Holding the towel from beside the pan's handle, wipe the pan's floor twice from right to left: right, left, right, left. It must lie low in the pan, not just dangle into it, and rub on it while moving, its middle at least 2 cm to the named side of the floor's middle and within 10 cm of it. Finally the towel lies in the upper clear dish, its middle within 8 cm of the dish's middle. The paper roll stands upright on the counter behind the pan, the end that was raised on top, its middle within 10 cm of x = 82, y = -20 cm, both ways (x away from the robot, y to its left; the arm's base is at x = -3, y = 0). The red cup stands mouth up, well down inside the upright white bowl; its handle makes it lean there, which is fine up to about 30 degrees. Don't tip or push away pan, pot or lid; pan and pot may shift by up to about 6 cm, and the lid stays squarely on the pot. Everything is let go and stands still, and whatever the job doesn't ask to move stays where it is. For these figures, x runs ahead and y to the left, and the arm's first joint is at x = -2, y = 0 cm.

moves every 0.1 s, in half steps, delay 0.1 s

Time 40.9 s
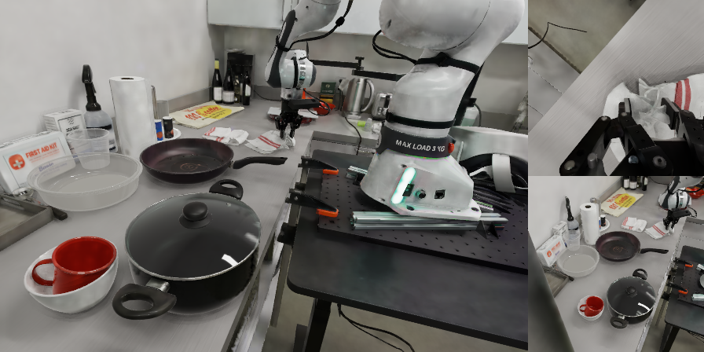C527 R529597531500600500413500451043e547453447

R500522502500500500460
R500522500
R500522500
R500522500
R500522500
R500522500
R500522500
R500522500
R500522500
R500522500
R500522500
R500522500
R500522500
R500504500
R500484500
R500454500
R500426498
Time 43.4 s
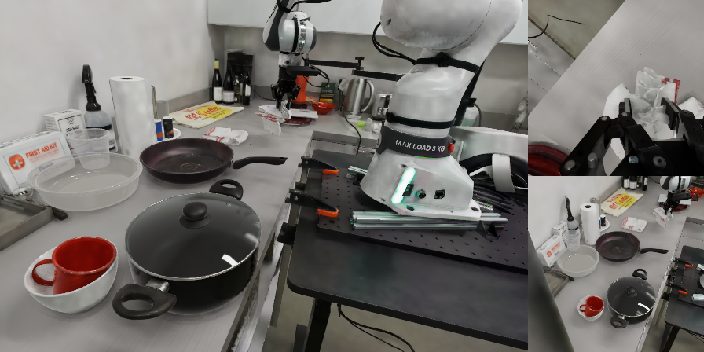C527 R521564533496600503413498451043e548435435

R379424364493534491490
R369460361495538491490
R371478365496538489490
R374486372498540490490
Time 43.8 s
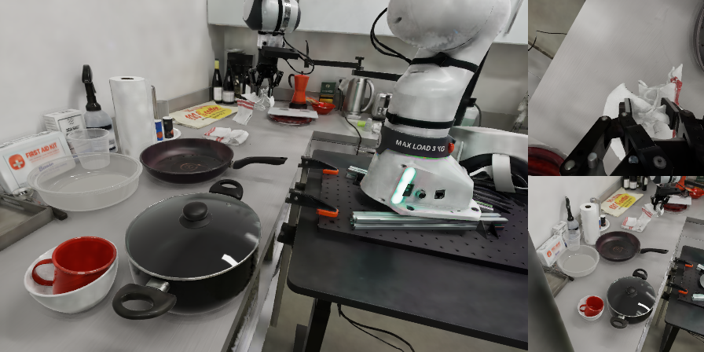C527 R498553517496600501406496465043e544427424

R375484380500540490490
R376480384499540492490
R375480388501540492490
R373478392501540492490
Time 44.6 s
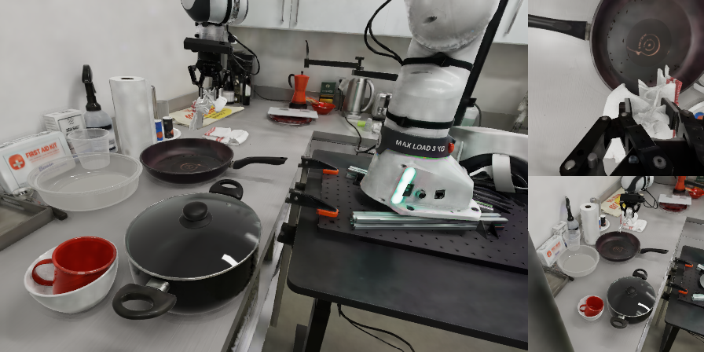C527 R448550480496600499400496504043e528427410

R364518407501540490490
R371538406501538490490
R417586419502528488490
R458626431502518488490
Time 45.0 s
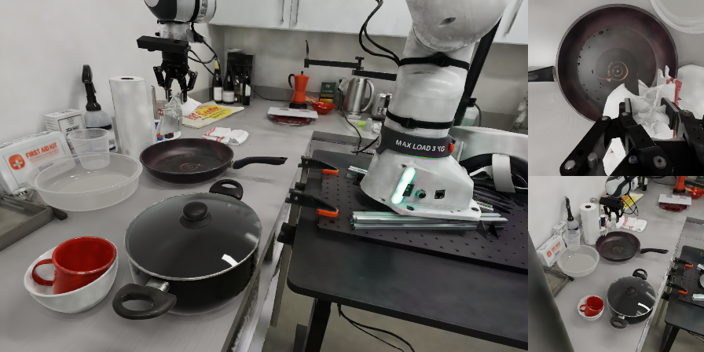C527 R429553466496600499402496520042e519432407

R515640456501510490490
R551636473503506494490
R576618481503506496490
R588602479
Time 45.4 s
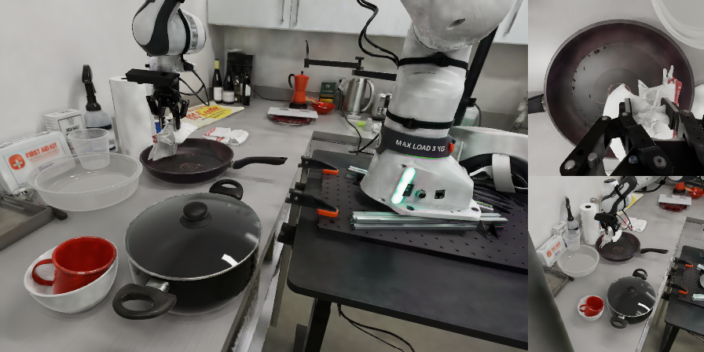C527 R428574458500600499403500523042e512441406

R576582479
R562570479
R541556482
R527548484
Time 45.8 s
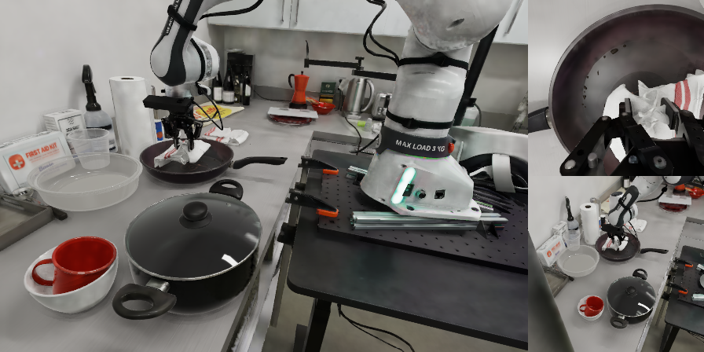C527 R438588457501600500403501526042e510445408

R516528488
R509512491
R507500493
R505492493
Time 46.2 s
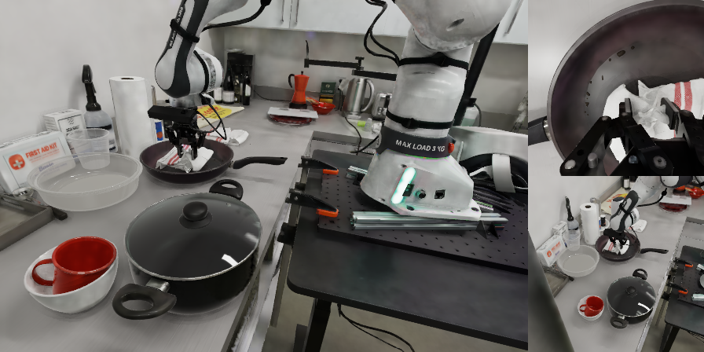C527 R440594456501600500403501526042e509447409

R505492493
R505492493
R505492493
R505492495
R507492495
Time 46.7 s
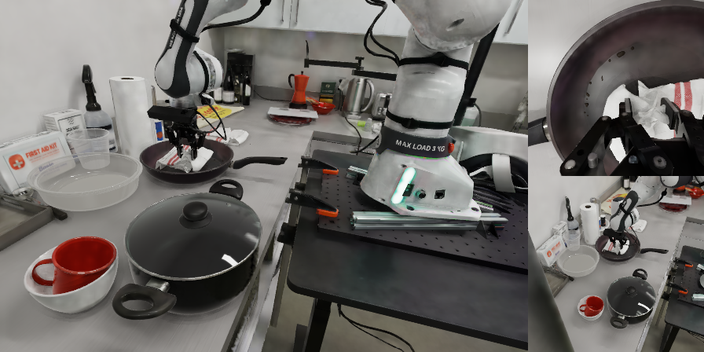C527 R440594456500600500403500526042e509447409

R507492495
R507492497
R505494497
R502496498
hold
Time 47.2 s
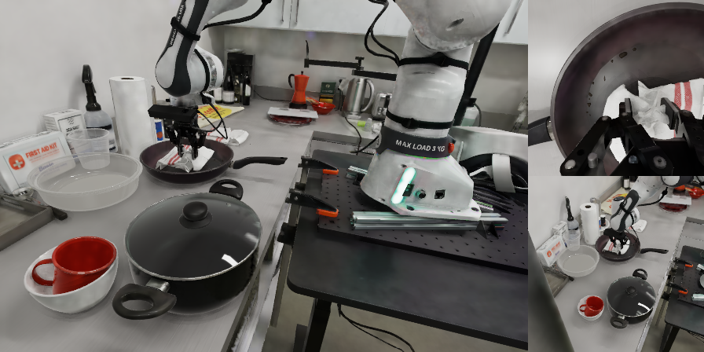C527 R441593455500600500403500526042e509446408

hold
hold
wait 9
R504512525
R509522550
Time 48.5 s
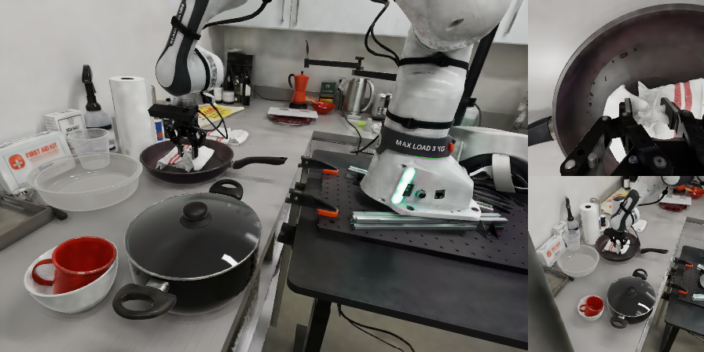C527 R441593455500600500403500526042e510446409

R512522565
R511518573
R503514557
R498512540
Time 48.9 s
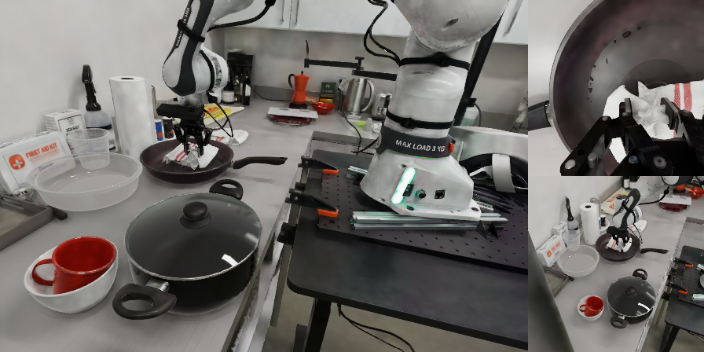C527 R445594463500600500403500526042e510447412

R490510511
R485512490
R481512463
R478514442
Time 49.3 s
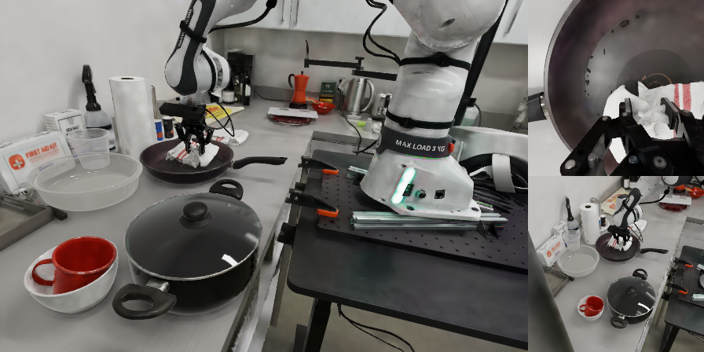C527 R444594465499600500403499525042e510448413

R474508419
R474502405
R474486403
R480470406
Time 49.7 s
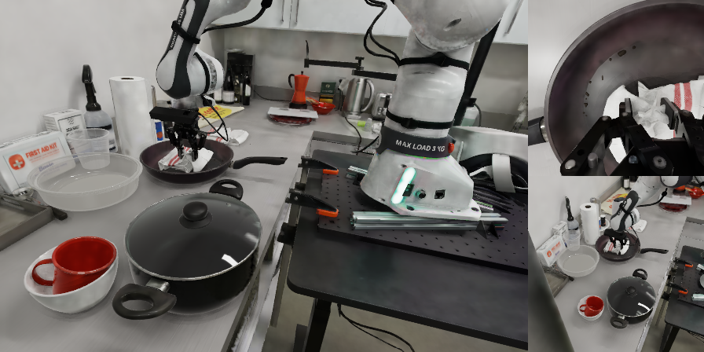C527 R440595454499600499403500524042e509448409

R491464426
R500460447
R511474483504504499490
R517492509
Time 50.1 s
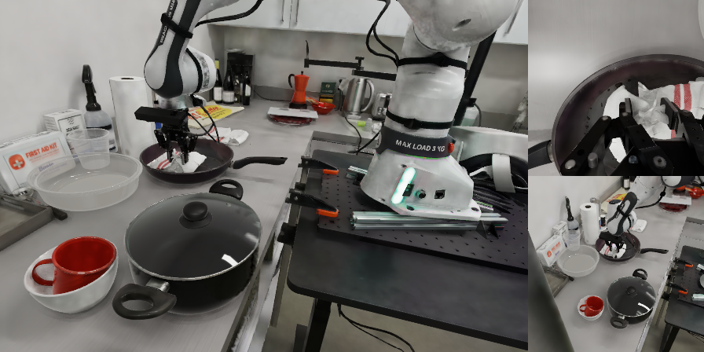C527 R436592443499600499403500524042e508445404

R520512539
R525526560
R528530585
R529530601
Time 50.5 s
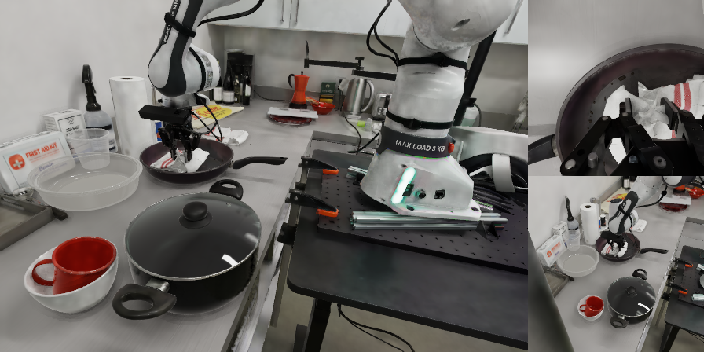C527 R439592447499600499403500525041e509444405

R521522604
R515516601
R506510578
R502508555
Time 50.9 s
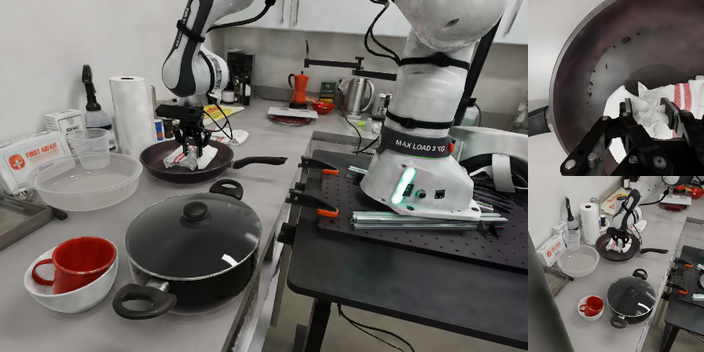C527 R444594462499600501403499526041e510447411

R495510519
R491510495
R483512465
R476512444
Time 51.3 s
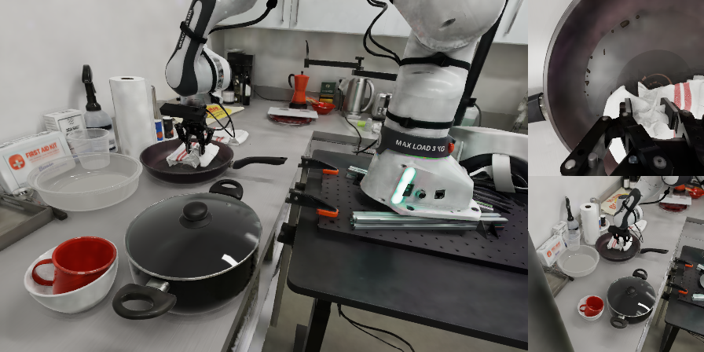C527 R444594465498600501403498525041e511448413

R473508421
R474504407
R479492410
R484480419
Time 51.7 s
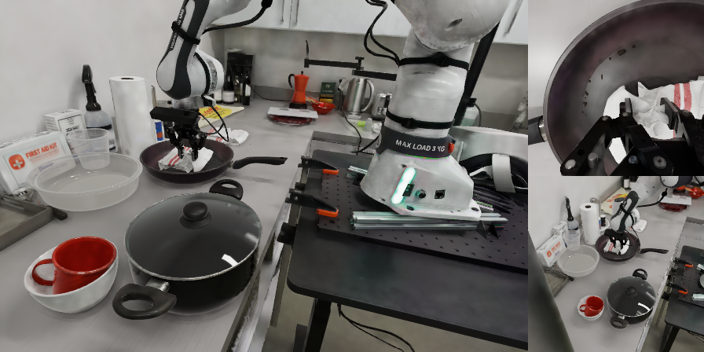C527 R440595455499600500403499523041e509448409

R494472434501504496490
R498464449503506496490
R503466466503506496490
R508468475503506496490
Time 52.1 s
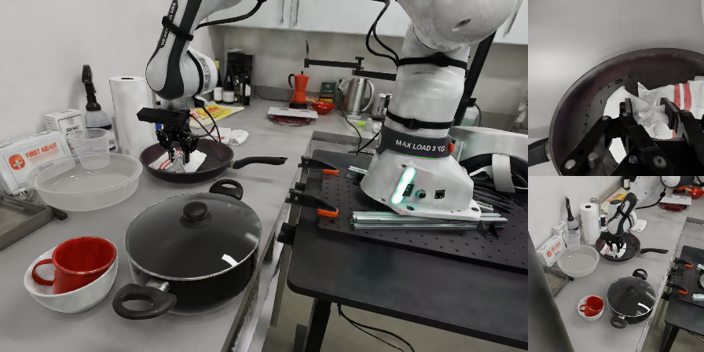C527 R436593445499600499403499523041e508446404

R511478483
R510482487
R509486491
R507490493
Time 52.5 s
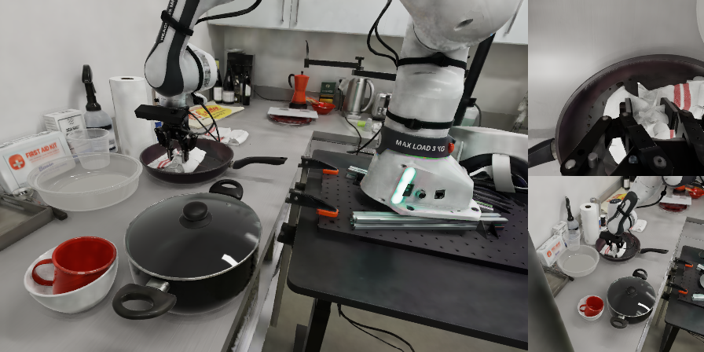C527 R436591443499600500403499524041e508444402

R507490493
R507490493
R507490493
R507492495
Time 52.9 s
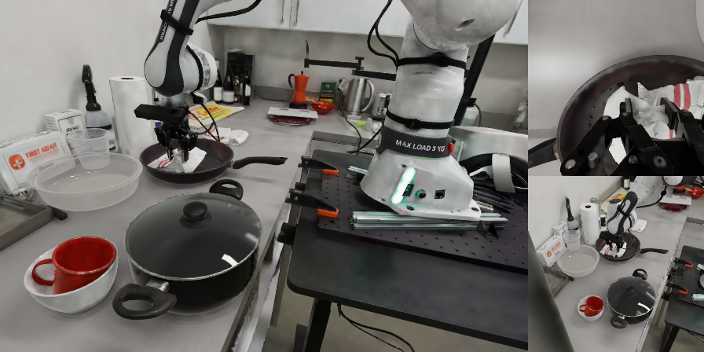C527 R437590442499600501403499525041e508443401

R507496497
R506498499
R504500501
hold
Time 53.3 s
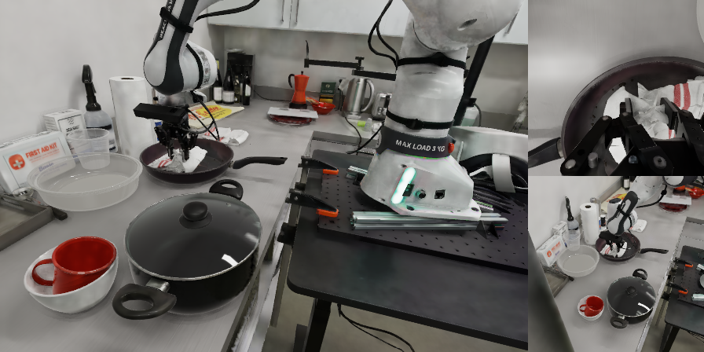C527 R437589442500600501403500526041e508442400

hold
hold
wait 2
R500482502
R502464502
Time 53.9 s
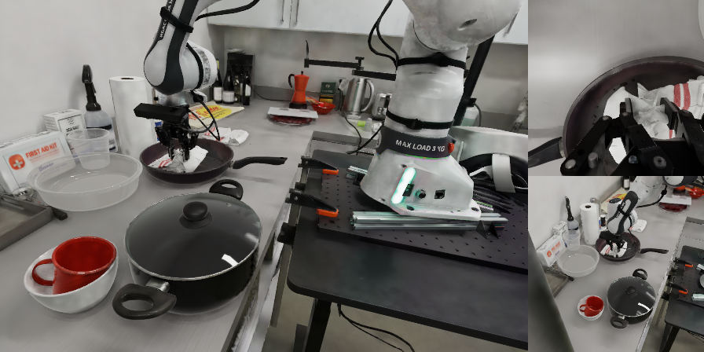C527 R438589442501600500403500526041e509441400

R506422501
R510388498
R512356486
R514338476
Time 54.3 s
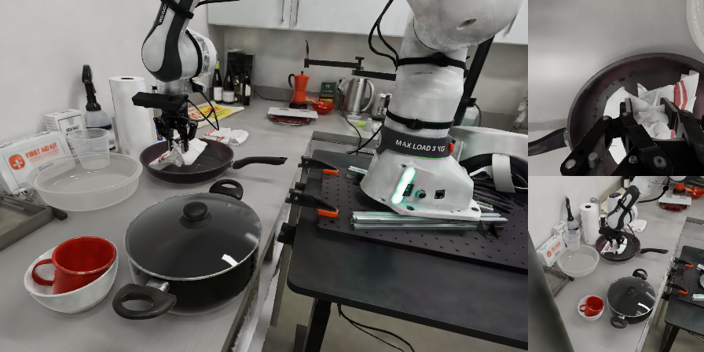C527 R437580442500600500404500526041e512436399

R502338446502486500490
R491344424502474500490
R468368392502462498490
R446390375504452499490
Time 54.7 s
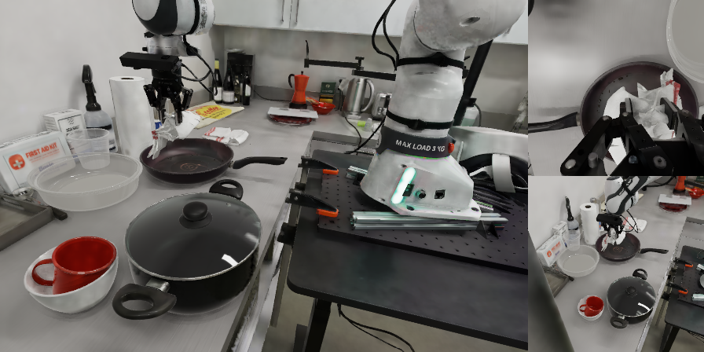C527 R435556435500600499402500519041e522424393

R405428378504444501490
R368458393504438501490
R332498432504438501490
R307530467504438499490
